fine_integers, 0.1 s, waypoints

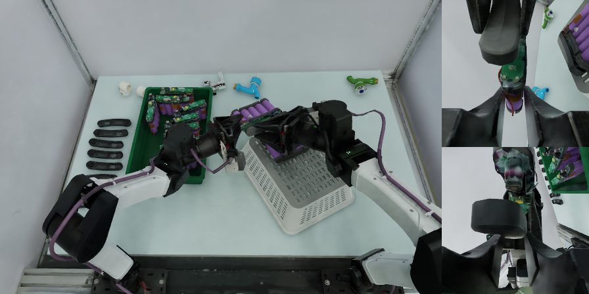R 310 -49 279, 56 77 -30, -36 -11 -93, 26. L 360 2 244, 46 -89 -1, -34 -16 -92, 21. Camera -177 4 963, 54 6 -84, 2 -100 -6
31005,-4869,27922,-17188,7857,-2780,2553,36028,218,24383,-9180,19933,-21670,2138

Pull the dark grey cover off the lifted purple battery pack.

26929,-6488,28995,-17313,7875,-2670,0,39385,1920,23022,-9811,19601,-21012,0
